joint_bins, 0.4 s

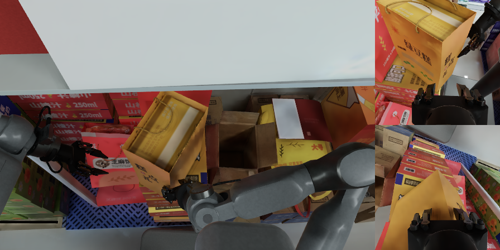R joints 58 69 -70 132 -9 -4 -67, 313 99 39, 43 31 -85, -44 89 10, 52. L joints 56 40 -15 -103 -78 1 74, 337 304 136, 5 -65 -76, -97 -20 11, 52. Camera 33 57 1077, 43 0 -90, 4 -100 2

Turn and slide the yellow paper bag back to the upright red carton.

137 118 125 124 131 147 136 149 128 128 128 128 128 128 128 149
